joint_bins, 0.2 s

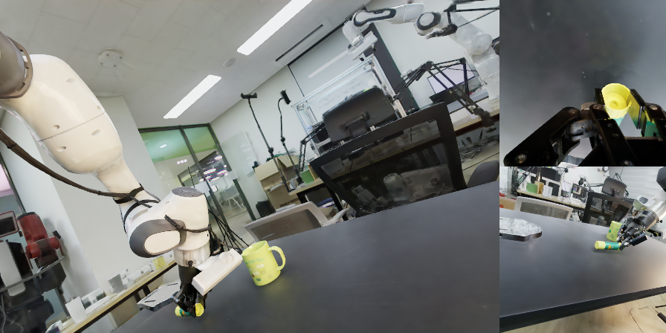R joints -35 40 41 -127 24 158 -111, 542 143 34, 3 53 -85, -100 6 1, 29. Camera 177 -497 281, 80 59 5, 55 -71 -44

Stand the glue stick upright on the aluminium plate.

126 133 129 128 129 131 125 1
